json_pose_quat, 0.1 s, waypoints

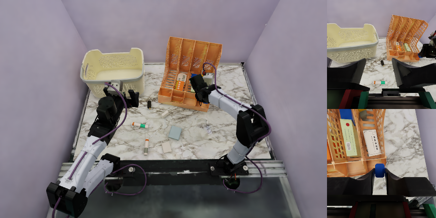R 383 -213 119, 61 -40 -68, -33 -91 23, 30. L 309 209 282, 97 -24 -9, -23 -96 15, 86. Camera -173 45 944, 50 -1 -86, -1 -100 0
{"right": {"position": [0.383, -0.213, 0.119], "rotation": [0.174, 0.910, -0.115, 0.358], "gripper": 0.030}, "left": {"position": [0.309, 0.209, 0.282], "rotation": [0.132, 0.738, -0.038, 0.661], "gripper": 0.086}}

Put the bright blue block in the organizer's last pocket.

{"right": {"position": [0.384, -0.215, 0.111], "rotation": [0.173, 0.909, -0.116, 0.361], "gripper": 0.020}}
